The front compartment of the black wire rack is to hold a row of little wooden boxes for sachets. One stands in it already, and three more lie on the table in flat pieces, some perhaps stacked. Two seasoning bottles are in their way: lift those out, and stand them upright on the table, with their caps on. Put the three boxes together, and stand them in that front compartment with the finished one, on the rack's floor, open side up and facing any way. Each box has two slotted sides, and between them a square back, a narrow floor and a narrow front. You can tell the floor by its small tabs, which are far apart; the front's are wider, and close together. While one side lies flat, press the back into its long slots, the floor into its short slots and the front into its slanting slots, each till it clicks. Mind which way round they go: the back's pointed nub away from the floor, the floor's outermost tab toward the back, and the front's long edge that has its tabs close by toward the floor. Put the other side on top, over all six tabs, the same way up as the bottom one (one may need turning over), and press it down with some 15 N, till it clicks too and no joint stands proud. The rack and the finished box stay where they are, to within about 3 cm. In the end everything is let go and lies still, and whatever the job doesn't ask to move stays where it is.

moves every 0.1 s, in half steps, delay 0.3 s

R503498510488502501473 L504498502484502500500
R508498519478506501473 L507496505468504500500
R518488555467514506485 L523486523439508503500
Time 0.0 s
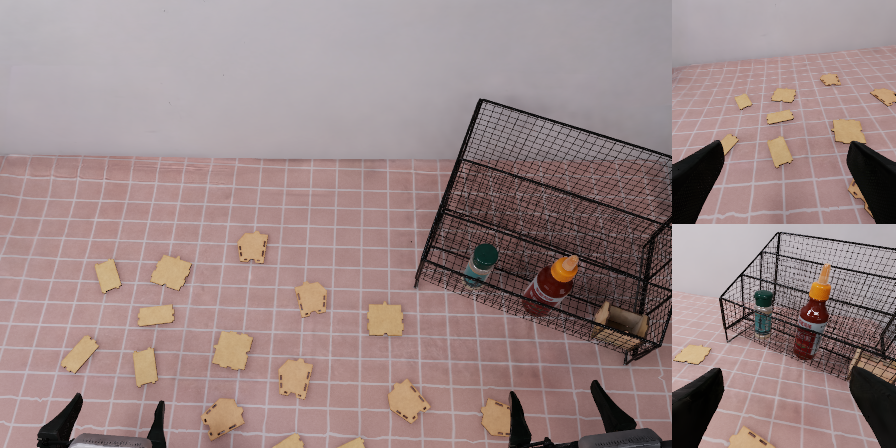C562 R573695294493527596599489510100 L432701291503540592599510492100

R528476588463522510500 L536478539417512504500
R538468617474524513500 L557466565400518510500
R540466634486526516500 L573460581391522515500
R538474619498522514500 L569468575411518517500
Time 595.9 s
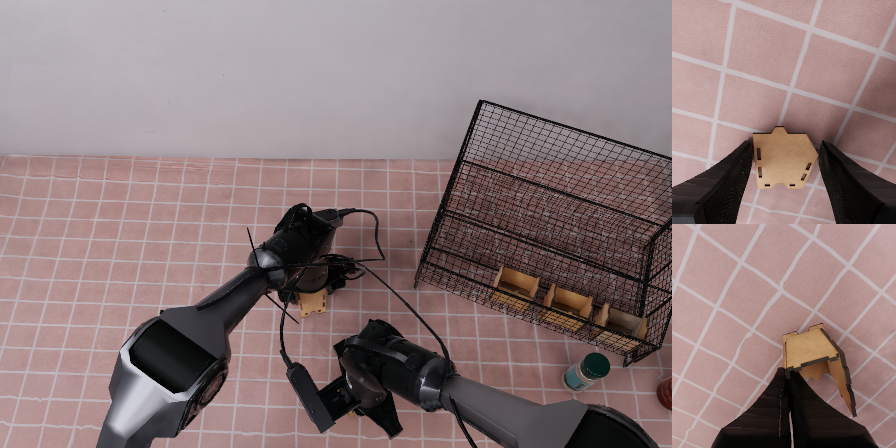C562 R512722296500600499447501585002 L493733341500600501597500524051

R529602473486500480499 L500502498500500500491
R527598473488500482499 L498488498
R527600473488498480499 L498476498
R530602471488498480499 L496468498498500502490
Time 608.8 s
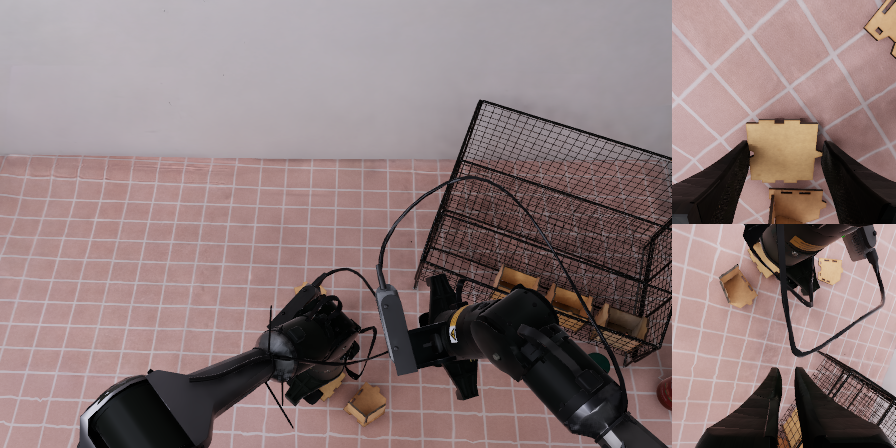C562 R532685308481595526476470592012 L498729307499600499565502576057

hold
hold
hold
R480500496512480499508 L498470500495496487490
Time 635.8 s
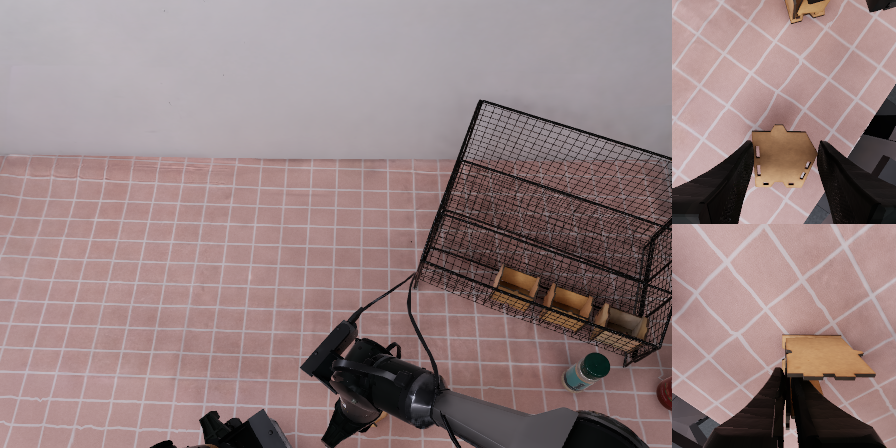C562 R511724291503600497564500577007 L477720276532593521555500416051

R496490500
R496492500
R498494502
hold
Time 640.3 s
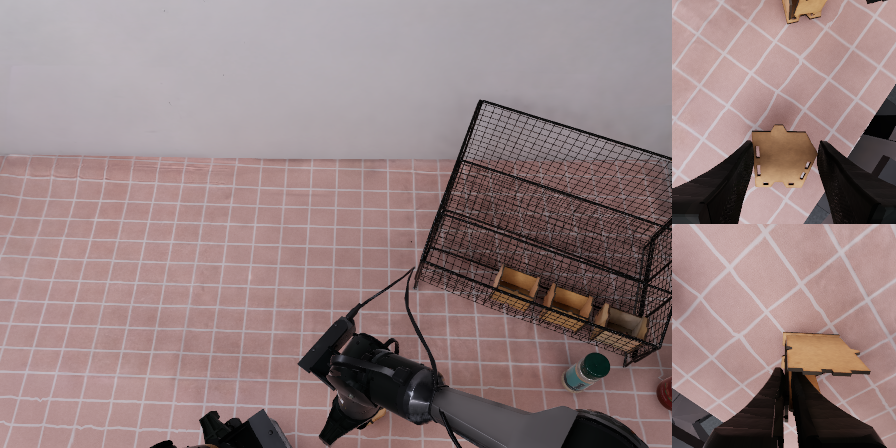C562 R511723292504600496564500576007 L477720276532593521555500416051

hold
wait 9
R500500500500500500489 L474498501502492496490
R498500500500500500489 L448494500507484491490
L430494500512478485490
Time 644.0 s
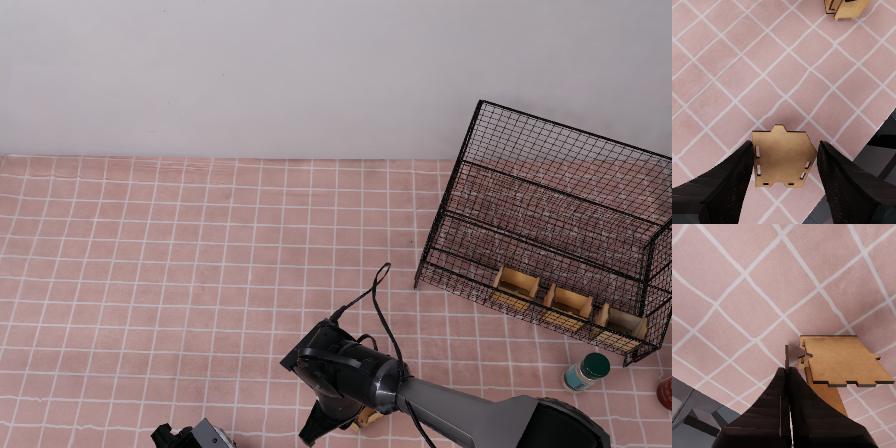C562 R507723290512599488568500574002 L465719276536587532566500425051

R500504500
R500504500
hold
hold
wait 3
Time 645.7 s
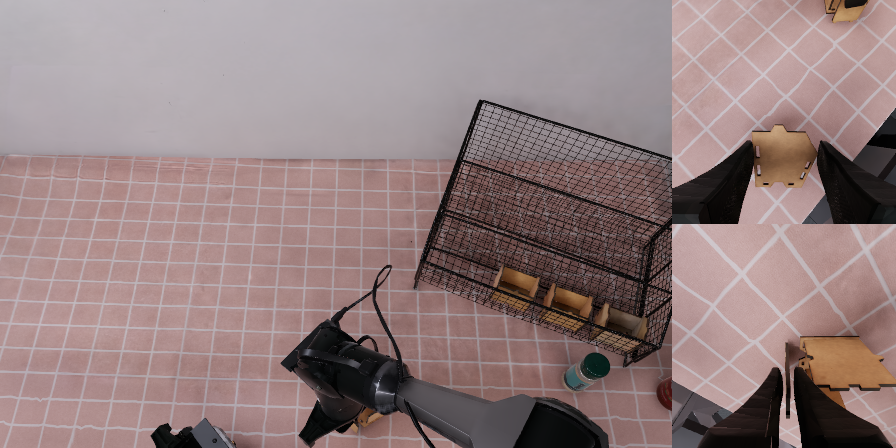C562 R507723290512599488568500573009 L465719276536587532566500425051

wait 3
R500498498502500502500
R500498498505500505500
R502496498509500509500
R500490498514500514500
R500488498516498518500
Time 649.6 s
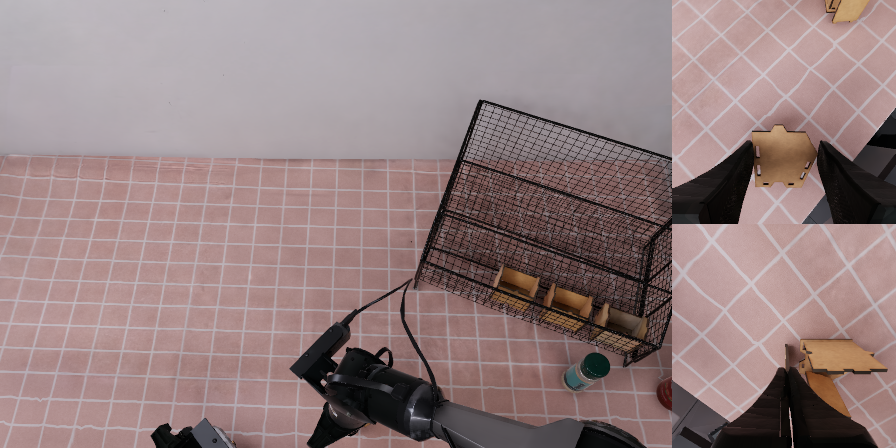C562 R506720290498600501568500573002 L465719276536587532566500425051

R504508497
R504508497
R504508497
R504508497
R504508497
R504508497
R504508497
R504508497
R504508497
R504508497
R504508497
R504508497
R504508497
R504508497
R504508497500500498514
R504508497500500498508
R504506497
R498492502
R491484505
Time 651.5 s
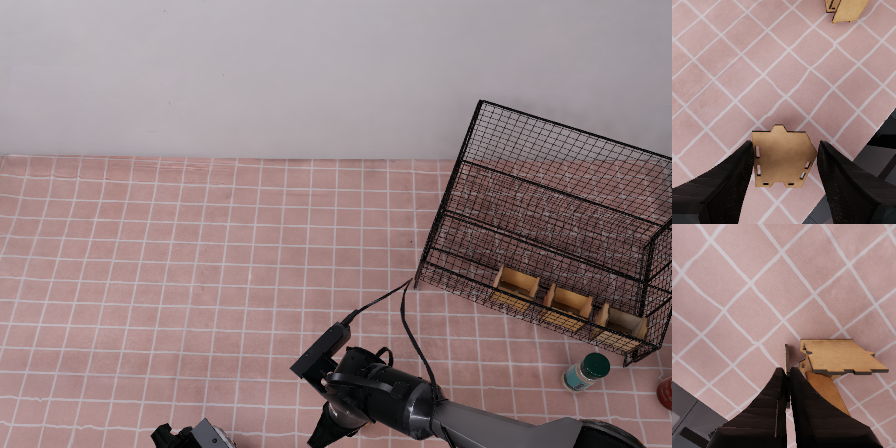C562 R507722290500600500568500573008 L465719276536587532566500425051

R491484505
R491486505
R493488505
R495490505
R496496503
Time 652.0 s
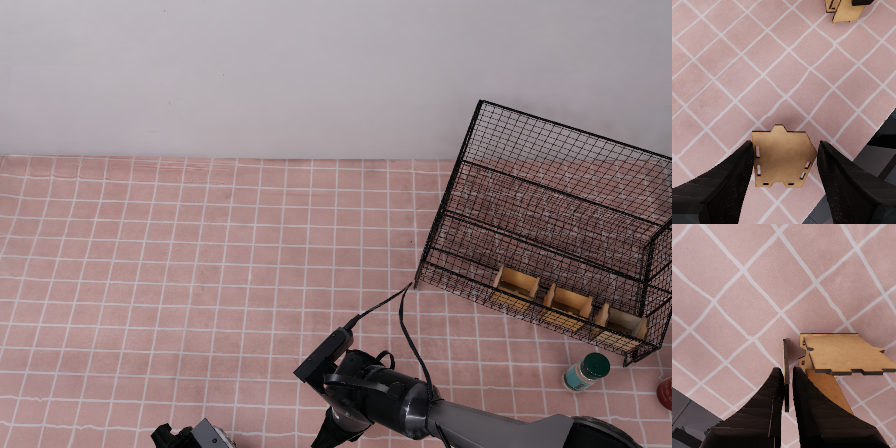C562 R508723289502600499568500573009 L465719276536587532566500425051

R498500502500500500500
R500504500
R502506498
R504510497498500496500
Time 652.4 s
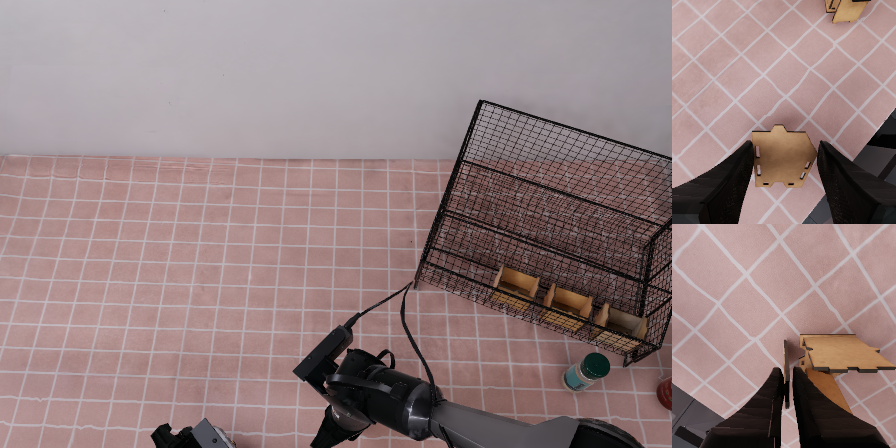C562 R508722289501600499568500573009 L465719276536587532566500425051

R504512497
R506510499
R506510497
R506510497
R506510497
R506510499
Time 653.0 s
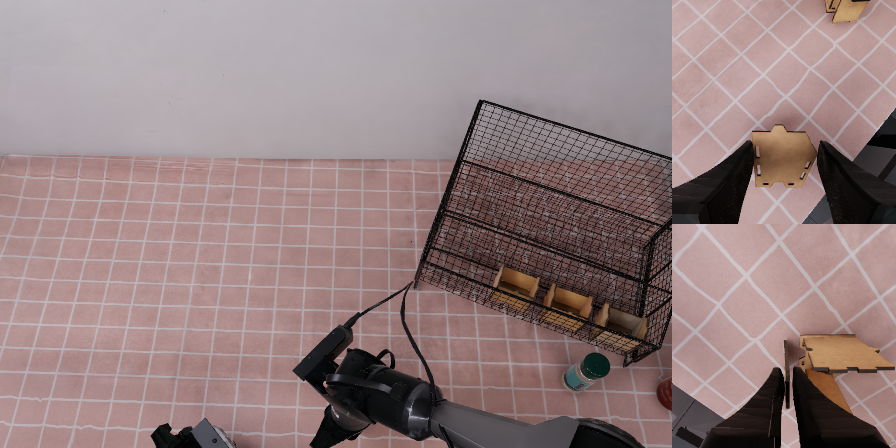C562 R508722289500600499569500573009 L465719276536587532566500425051

R504510498
R504508498
R504506498
R504504498
R502502498
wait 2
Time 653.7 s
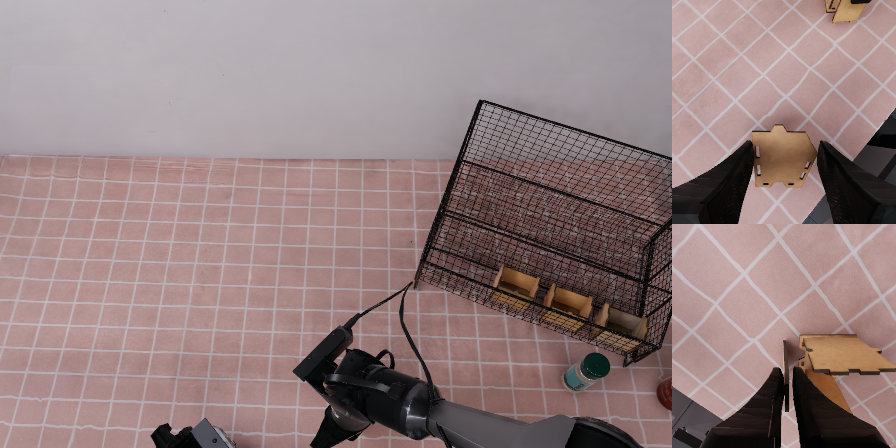C562 R508723289502600499568500573009 L465719276536587532566500425051

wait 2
R498498500502500502500
R498498502
R496496502
R494494503
R494494503503500504500
R494494503
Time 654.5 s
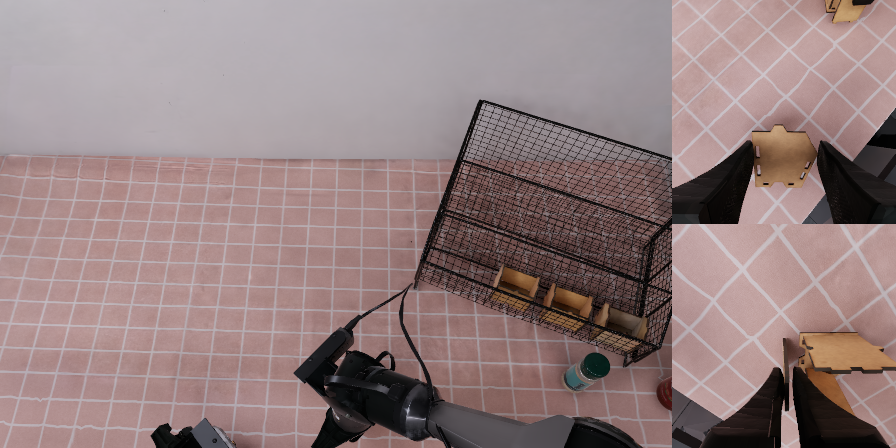C562 R509724289502600499568499573009 L465719276536587532566500425051

R494494503
R494494503
R496494503
R496494503
R498494502
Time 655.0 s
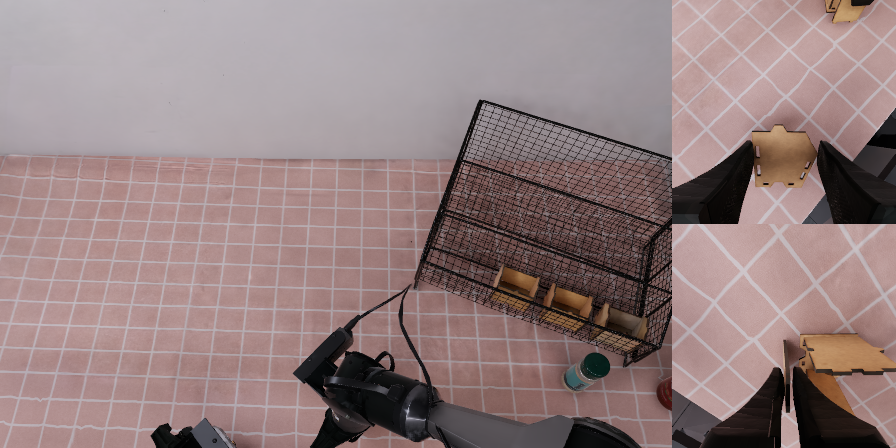C562 R508724289502600499568499573009 L465719276536587532566500425051

R498496502
hold
hold
hold
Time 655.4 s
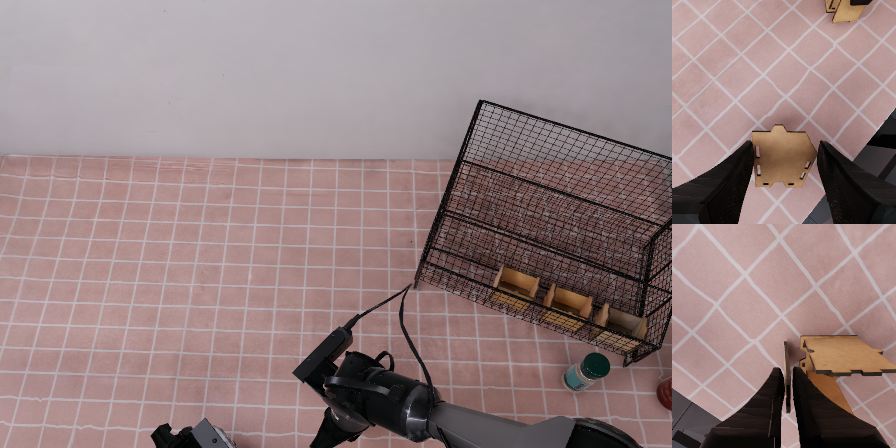C562 R508723289501600500568499573009 L465719276536587532566500425051

R500496500
R500494502
R500496500
R500496500
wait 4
R498498502500500500491
R498498502500500500491
hold
hold
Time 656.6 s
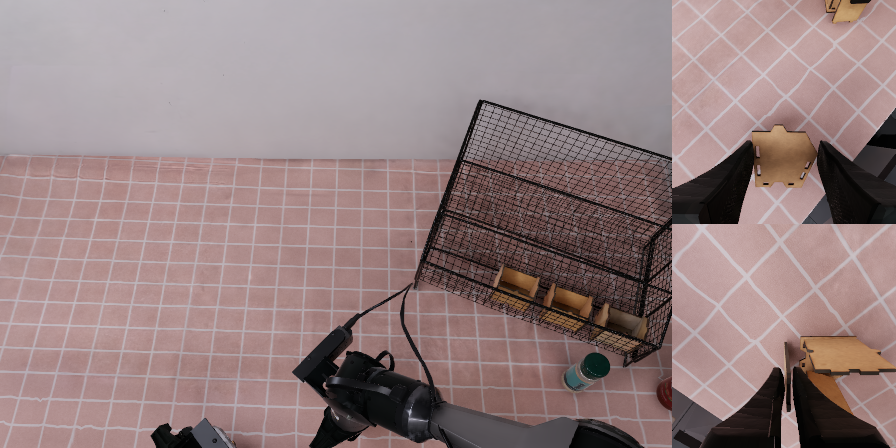C562 R507723289500600501568500573005 L465719276536587532566500425051

hold
hold
hold
hold
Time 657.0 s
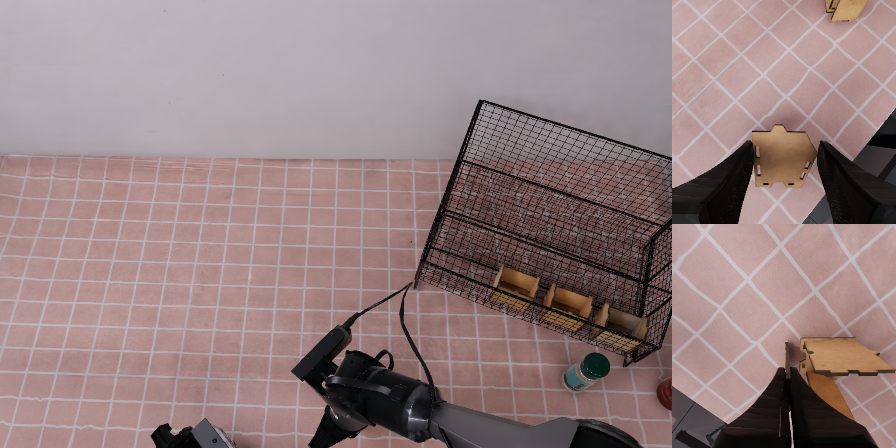C562 R507722289500600501568500573002 L465719276536587532566500425051

hold
R500496500
R500492498
R500484498
R500480500
R506478503498500502499
R509482507
R511488507
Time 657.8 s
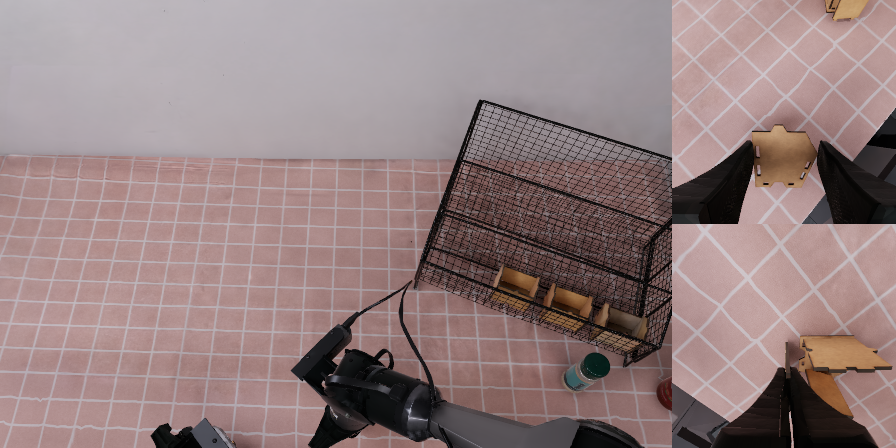C562 R507721289501600500568499573002 L465719276536587532566500425051

R513494512
R509498509
R507500507
R505502505
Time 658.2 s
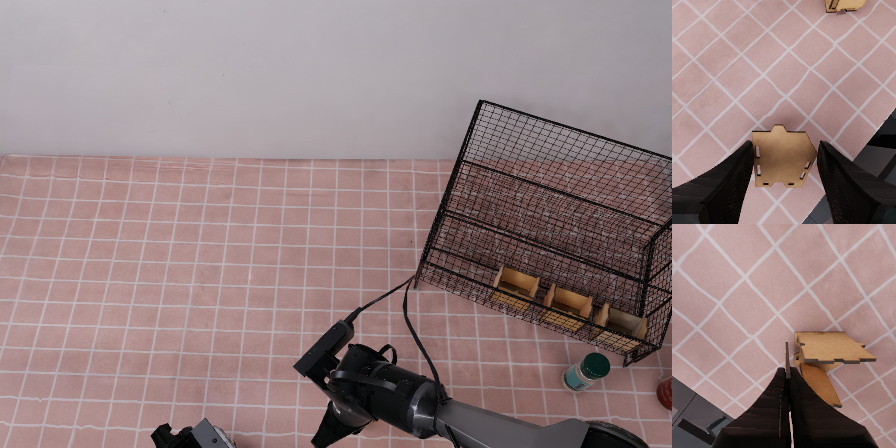C562 R508719290501600500568499573002 L465719276536587532566500425051

R505504505
R504502502
hold
R502502498
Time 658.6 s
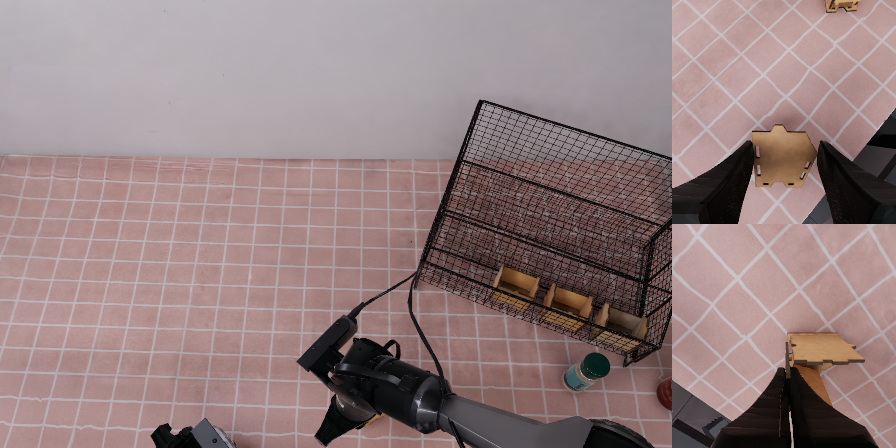C562 R510719292501600500568499573002 L465719276536587532566500425051

R502502498
hold
R502502498
hold
hold
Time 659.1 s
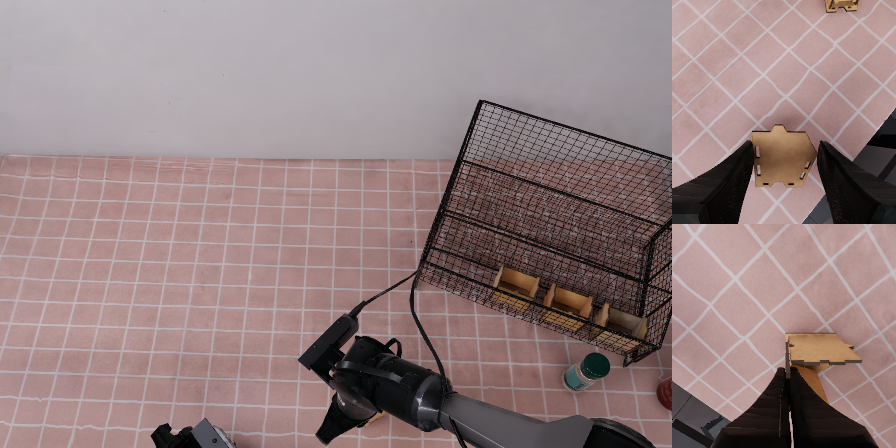C562 R510719292501600500568500573002 L465719276536587532566500425051

hold
hold
hold
R500502502
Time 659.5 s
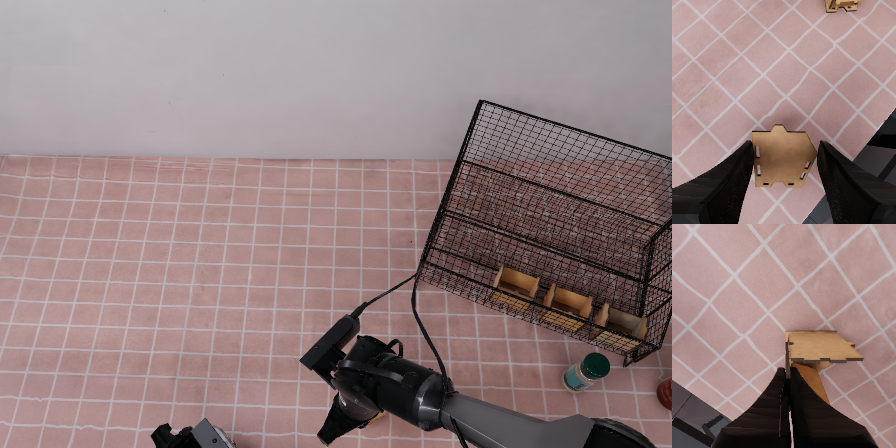C562 R510719292501600499568500573002 L465719276536587532566500425051

R500502504
R502504504
R501506506502500502499
R502508504
R500508502
R500506502
R500506502
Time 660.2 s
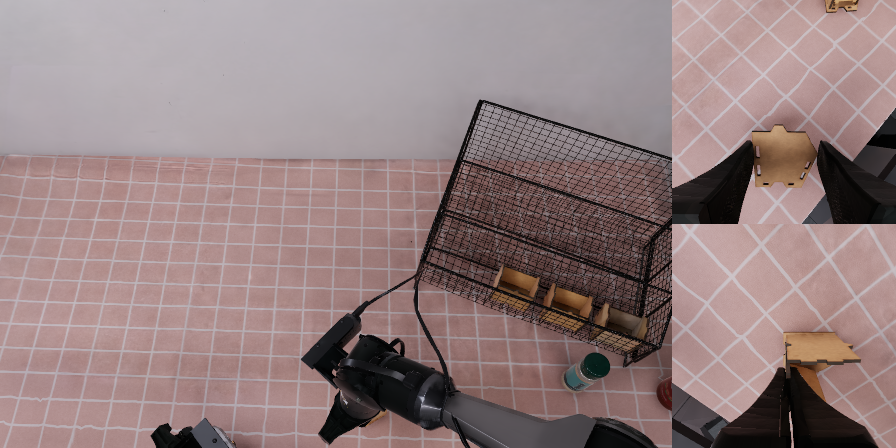C562 R511720292500600500568500573002 L465719276536587532566500425051

R500504502
hold
hold
hold
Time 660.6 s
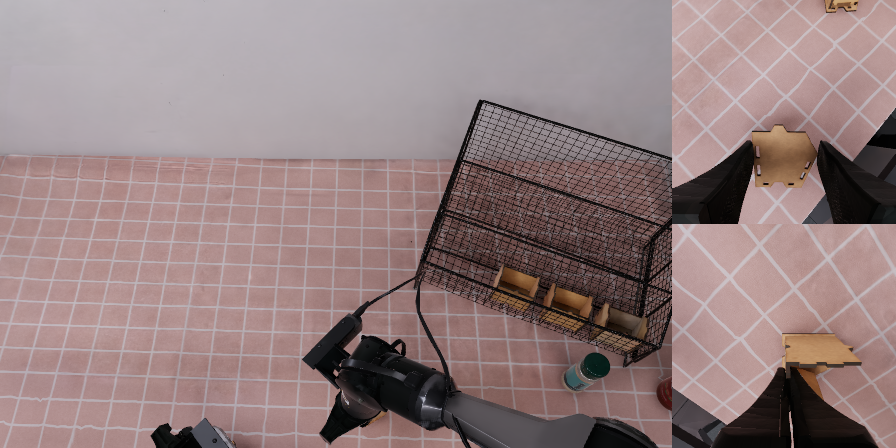C562 R511720293499600500568500573002 L465719276536587532566500425051

hold
R498504500
R498506498
R498508498500502500499
R498508498
R498506498
R498506498
R498506498
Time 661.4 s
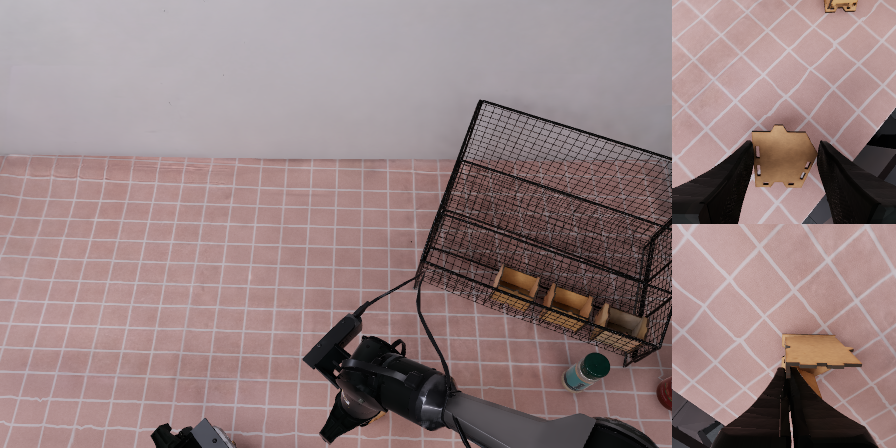C562 R510721293499600500568501573002 L465719276536587532566500425051

R498506498
R498506498
R500504498
hold
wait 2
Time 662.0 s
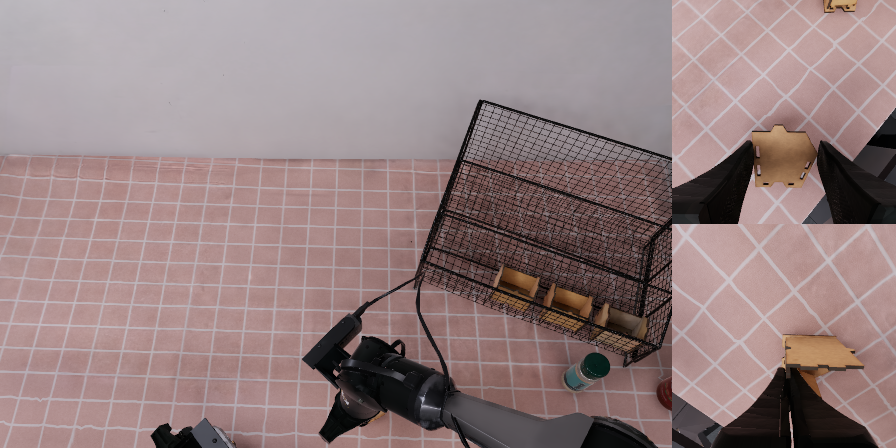C562 R510721293499600500569501573002 L465719276536587532566500425051

R500500498500502498499
R500500498500504498499
R500500498500506500499
R500500498500506500499
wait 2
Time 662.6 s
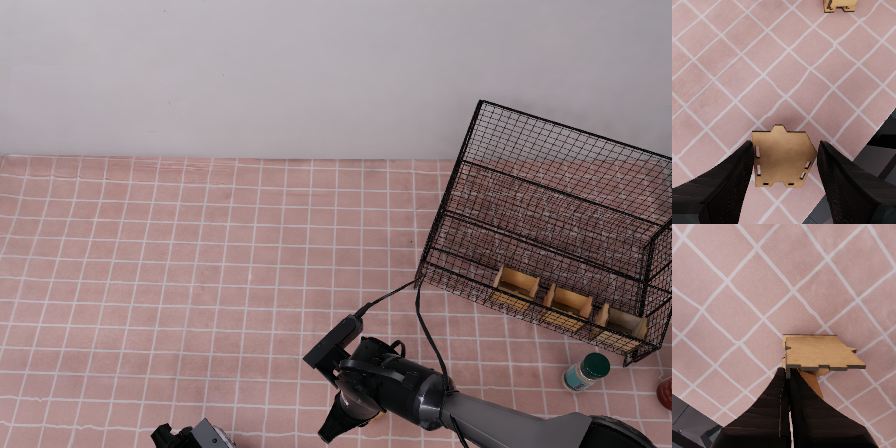C562 R510722293499600500571501571002 L465719276536587532566500425051

hold
hold
hold
R500502500
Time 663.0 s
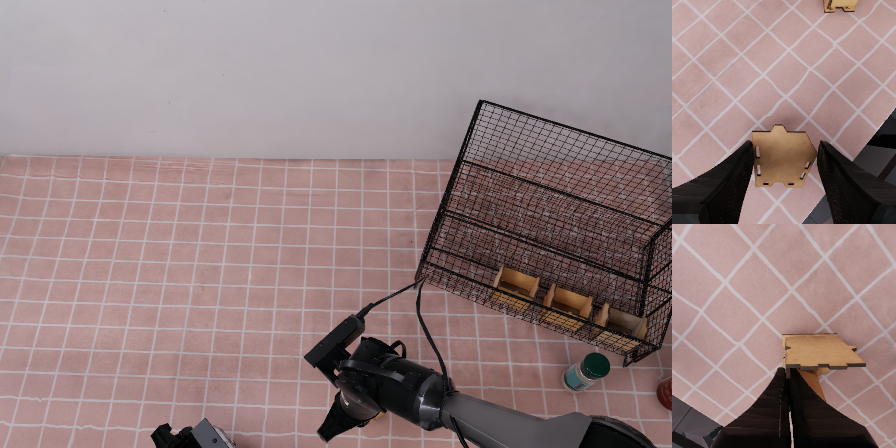C562 R510722293499600500572501569002 L465719276536587532566500425051

hold
R500504500
hold
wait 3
R500500500
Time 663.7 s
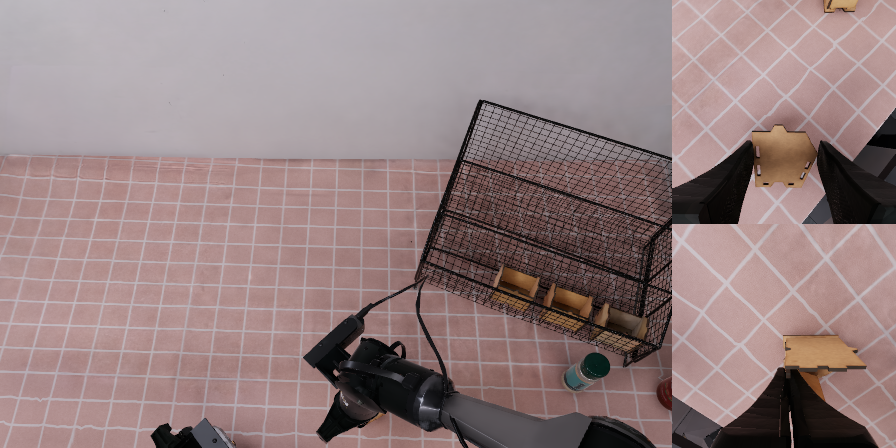C562 R510722293498600500572501570002 L465719276536587532566500425051

R500498500
hold
R500498502
R502498502498498498499
hold
hold
R500500502
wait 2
R498502502
hold
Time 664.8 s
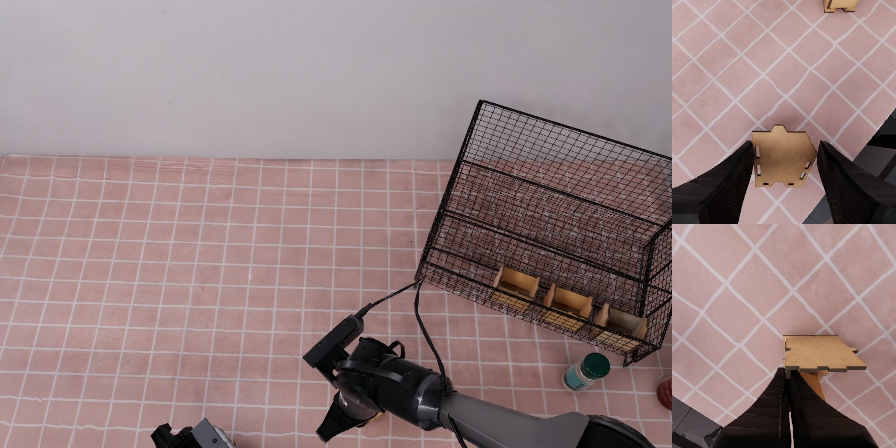C562 R510722293499600500572501570002 L465719276536587532566500425051

hold
hold
hold
hold
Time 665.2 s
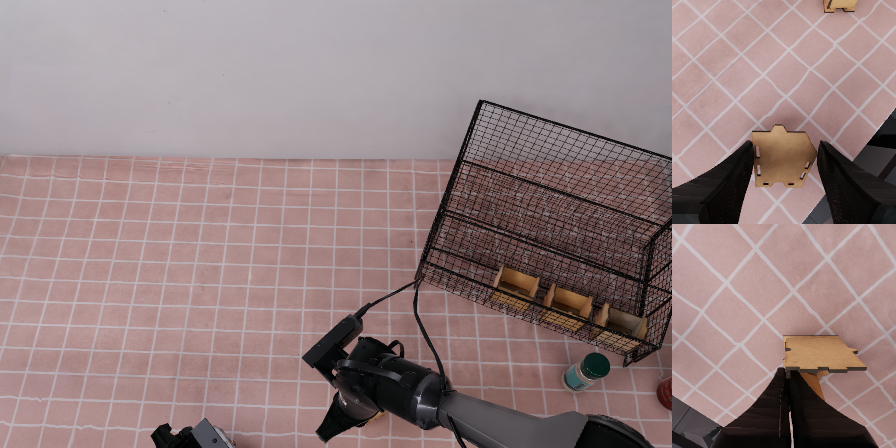C562 R510722293499600500571501570002 L465719276536587532566500425051

R504506498498500498499
R510512497497500496499
R517518494495500493499
R521522492493500489499
R523526491493500489499
R524530489492500487499
R526532487492500487499
R528534487492502487499
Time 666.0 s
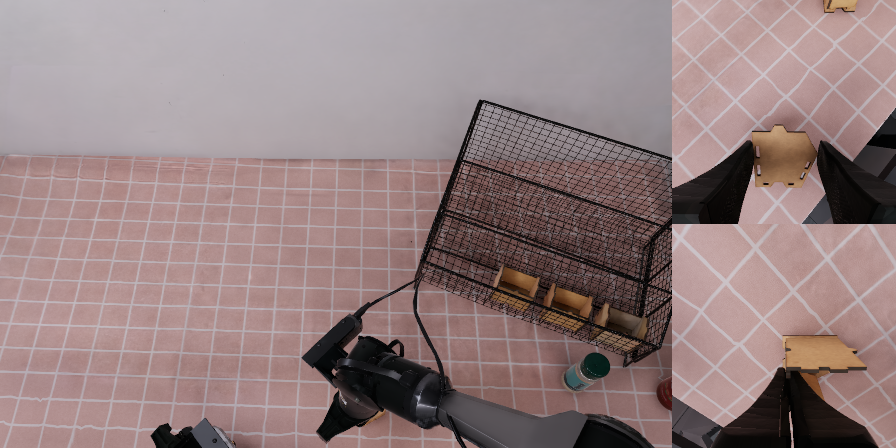C562 R510722293500600500571500571002 L465719276536587532566500425051

R528532487492502487499
R528532487492502487499
R528532487492502487499
R528532487491502489499
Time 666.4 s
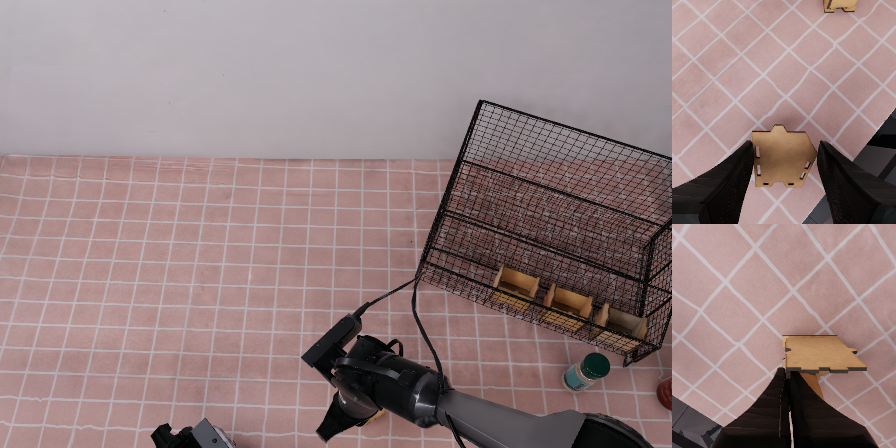C562 R510722293500600499571500571002 L465719276536587532566500425051

R528532487493502489499
R528532487494502487499
R528532487492502487499
R528532485492502487499
R528532487491502489499
R528532487493502489499
R528532487494502487499
R528532487492502487499
R528532485492502487499
R500500500500500500499
hold
R502504498
R502504498
R506508497
R510514497498502498499
R522526489495502491499
R534538482492502487499
R550552474486502480499
R565566466483502474499
R576576459480502467499
R586586452476502463499
R591584451476502463499
R597590445475502459499
R602590442475502459499
R604590440475502459499
R606592438473502456499
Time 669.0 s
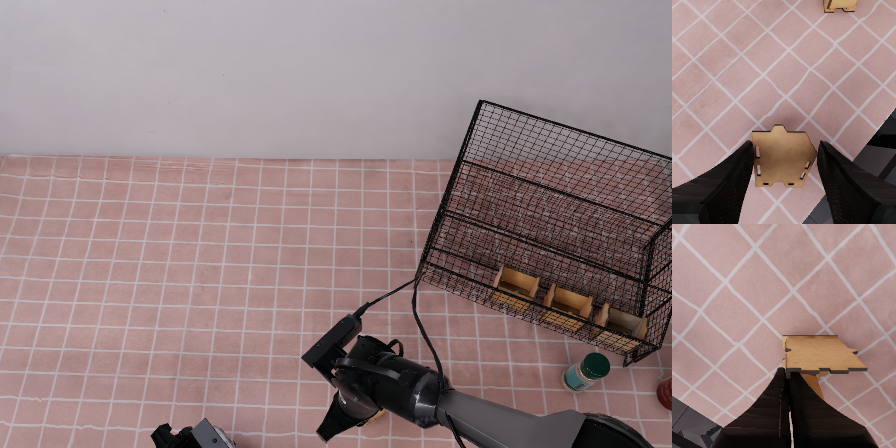C562 R510722293500600499571500571002 L465719276536587532566500425051

R608594437473500456499
R500500500500500500499
R500500500500500500499
R504514500495500493499
R508516497495500493499
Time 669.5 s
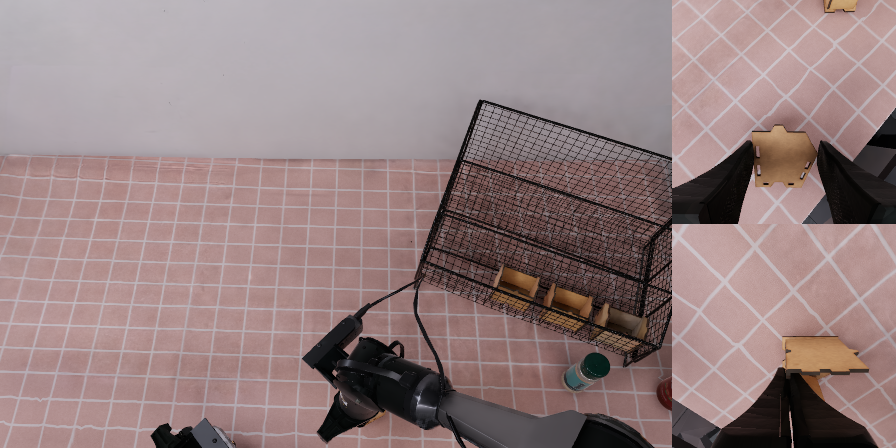C562 R510723293499600500571501571002 L465719276536587532566500425051

R508516497497500494499
R511518495497500494499
R511518495497500494499
R508516497
R506514497
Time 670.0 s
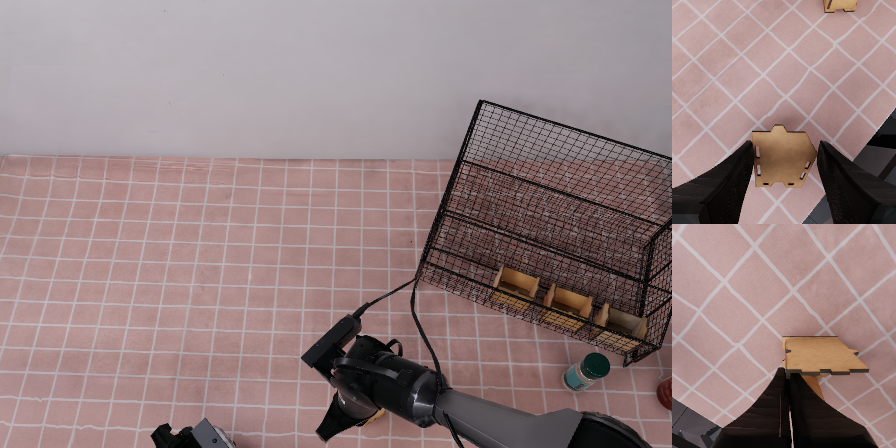C562 R510723293501600499571500571002 L465719276536587532566500425051

R500510498498500498499
R496508500
R496508500500500500499
R494506501
R496506502
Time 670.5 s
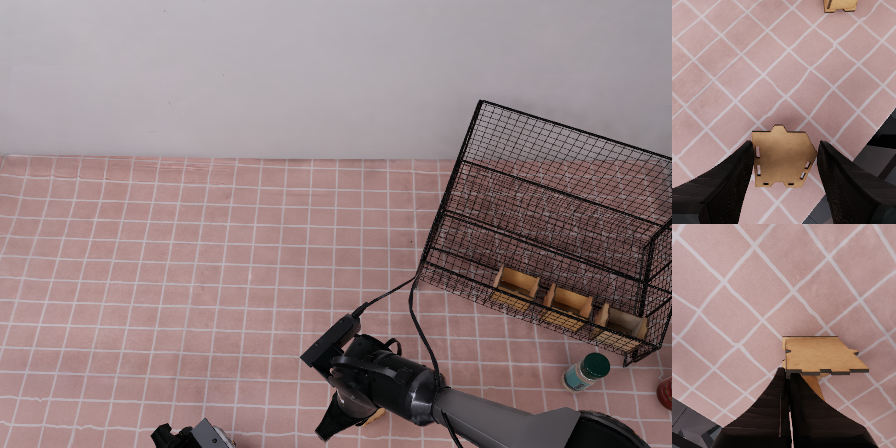C562 R510722293501600499571500571002 L465719276536587532566500425051

R496506502
R496506502500500502514
R496506502500500502513
R496506502500500502509
R496500502
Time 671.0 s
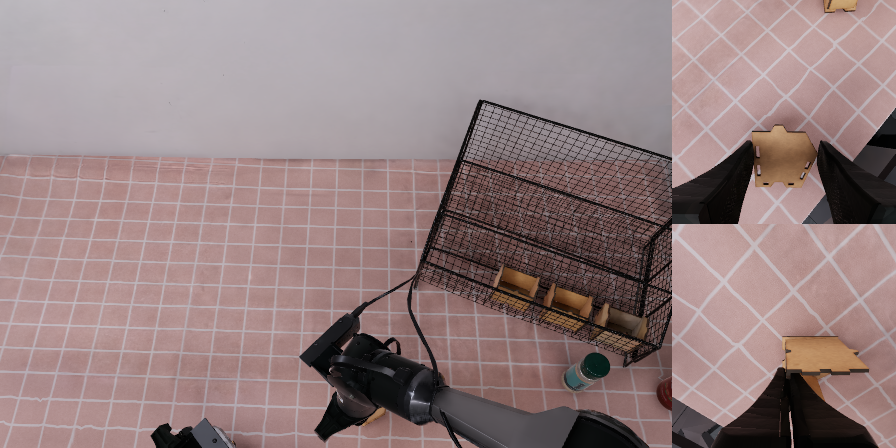C562 R510723293502600498571500571005 L465719276536587532566500425051

R498498502
hold
hold
hold
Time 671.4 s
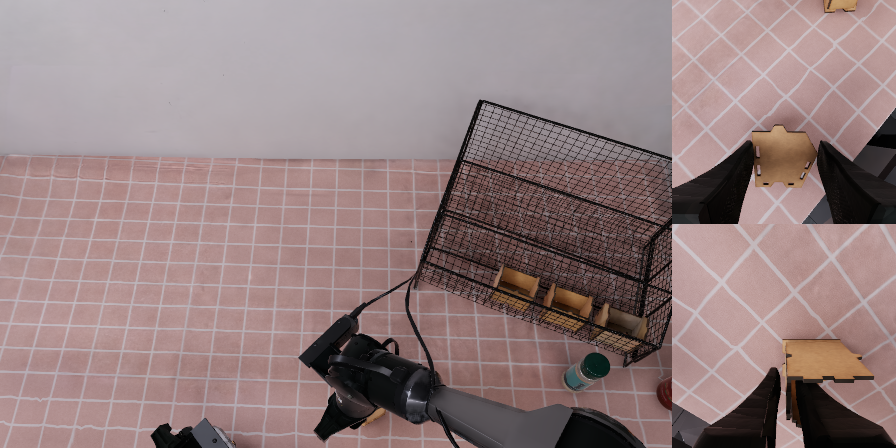C562 R510724293502600498570500571013 L465719276536587532566500425051

hold
hold
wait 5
R498494500
R498492500
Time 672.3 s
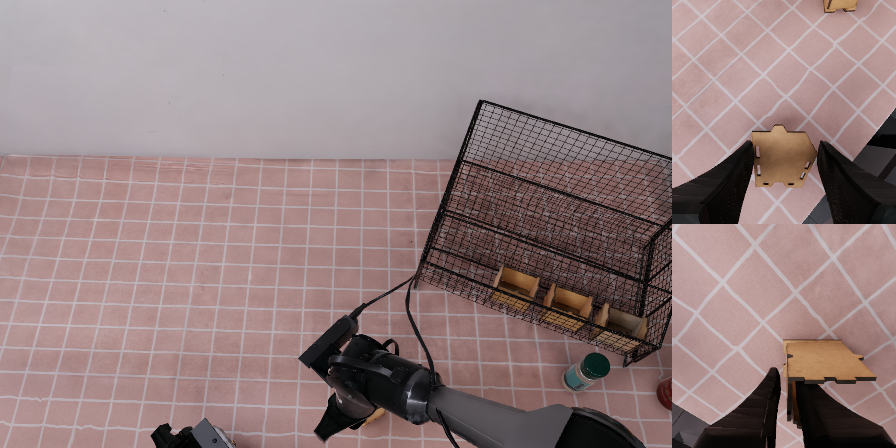C562 R510724293502600498570500571013 L465719276536587532566500425051

R500486500
R500482500
R500474500
R500470500
R500458500
R500450500
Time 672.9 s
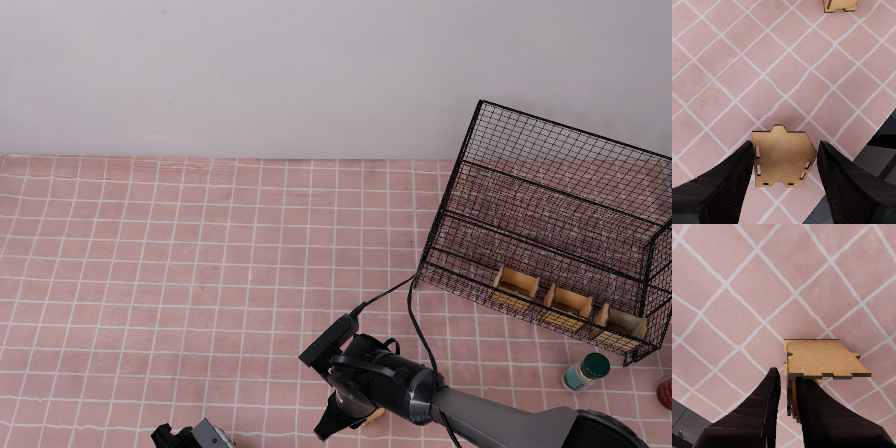C562 R509722293501600499570500571013 L465719276536587532566500425051

R502448500
R502452498
R502468498
R502482498
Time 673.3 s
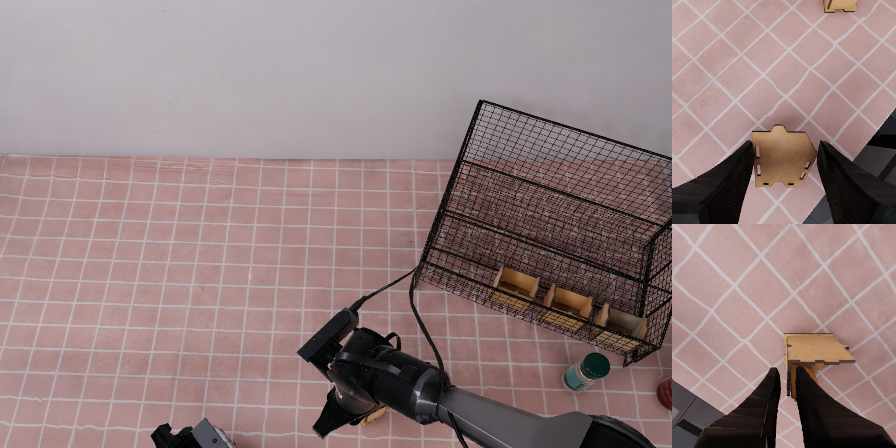C562 R509715293500600499570500571013 L465719276536587532566500425051

R502492498
R502494500
R500494500
R500494500
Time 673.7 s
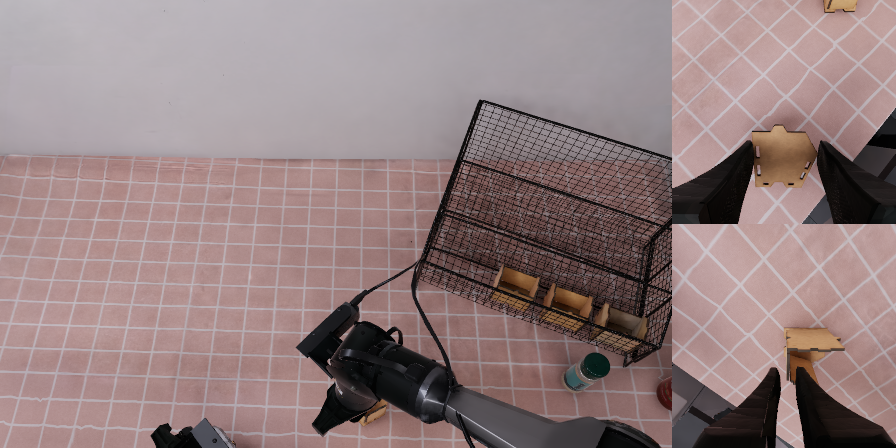C562 R509712293501600499570500571013 L465719276536587532566500425051

R500496500
hold
hold
hold
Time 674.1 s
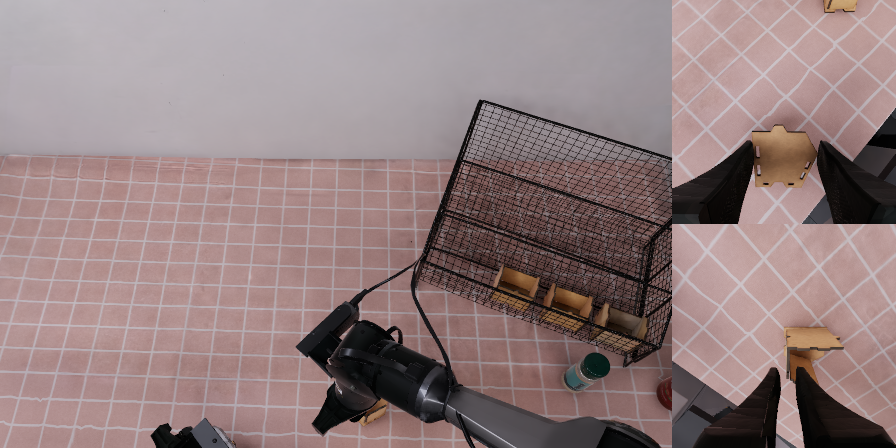C562 R509711293501600499570500571013 L465719276536587532566500425051

R500490500 L500496500
R502478500 L500494500
R532470498500504500500 L500488498
R561466497502506500500 L500482498498500502490
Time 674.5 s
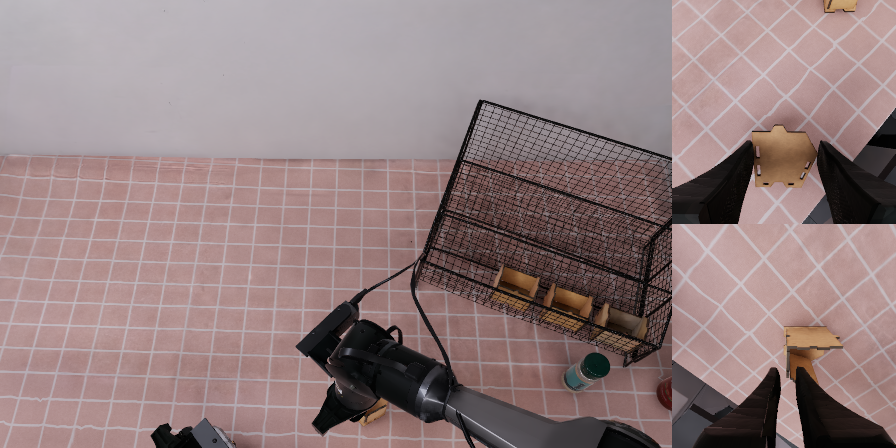C562 R509711293501600498570500571013 L465719276536587532566500425051

R605478495502514502500 L527468509489502509490
R638490495504520502500 L552458518480502516490
R658498493507530505500 L587454531473500523490
R662500495513536510500 L605460535468500528490
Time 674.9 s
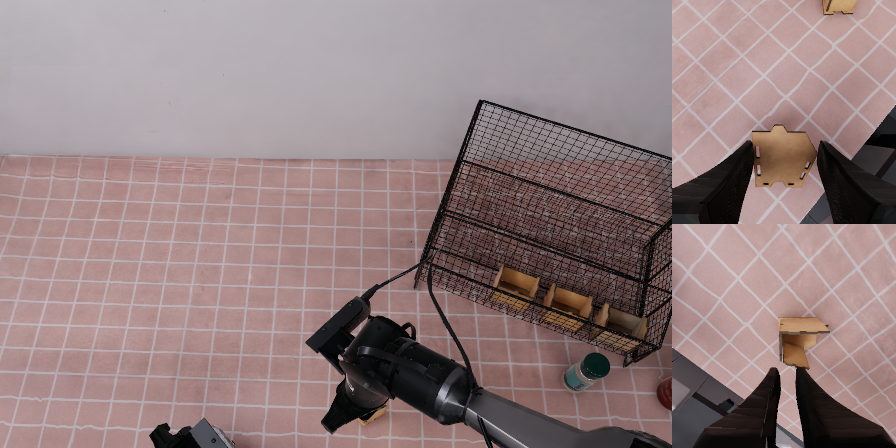C562 R516705293500600500572501569013 L465717276536588532566500425051

R657500499521544513500 L620472541466498532490
R653500500527548513500 L628480544466496534490
R623500501527544511500 L628492544470492533490
R597502500523538507500 L624502541474490533490
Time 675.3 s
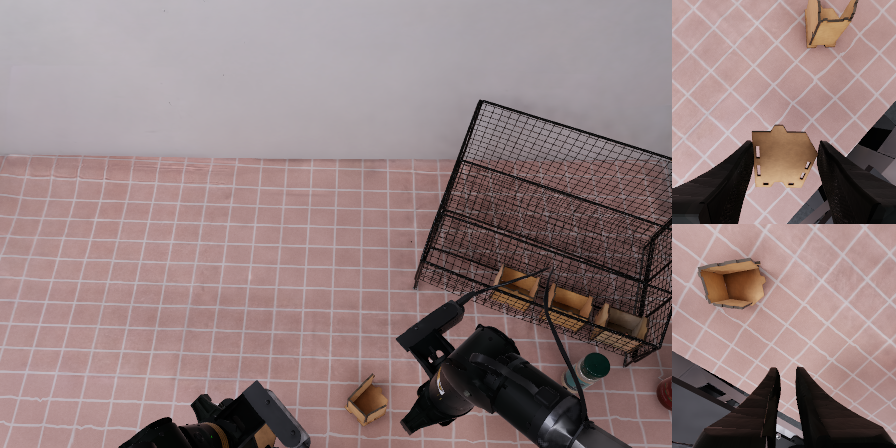C562 R544704291497600505585501553013 L482709283524596517566497425051

R554502503516522504500 L606520537481490528490
R526504503508510501500 L595530534483492524490
R507504505 L560532523490494517490
R503506504 L532530516493496511490
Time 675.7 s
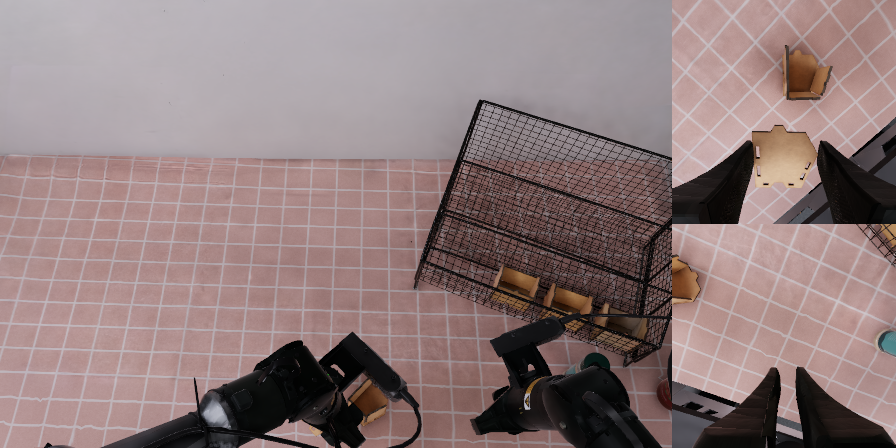C562 R561703290494598518594500533013 L505708292508600504570497428051

R502506504 L509518505497498508490
R502506504 L502508500
R502504504
L497500496
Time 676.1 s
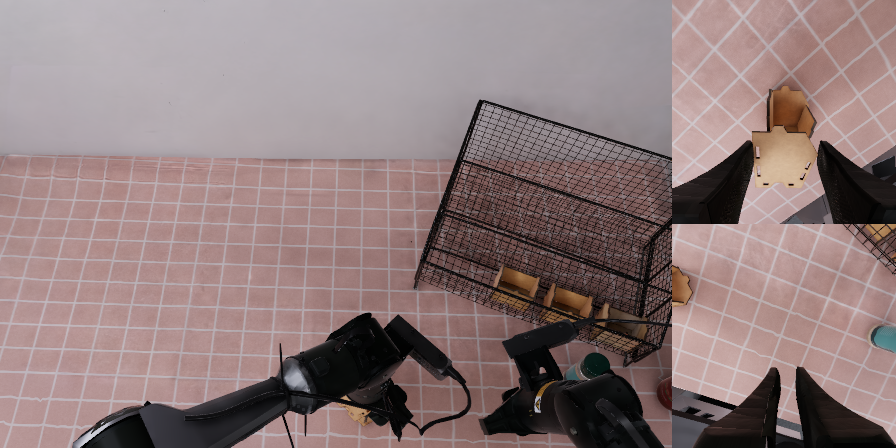C562 R562703290494598519595500532013 L513713296502600500571498430051

L497502496
L498502496
hold
hold
